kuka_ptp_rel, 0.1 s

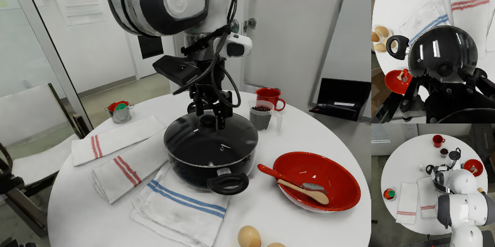R joints -15 49 3 -103 -3 152 5, 621 -132 145, 0 1 -100, 28 96 1, 81. Camera 319 -385 403, 55 63 -55, 70 -70 -11

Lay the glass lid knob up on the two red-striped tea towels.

PTP_REL {A1 -0.01, A2 -0.12, A3 0.00, A4 -0.09, A5 0.04, A6 -0.01, A7 0.00}
GRIP(40.0)
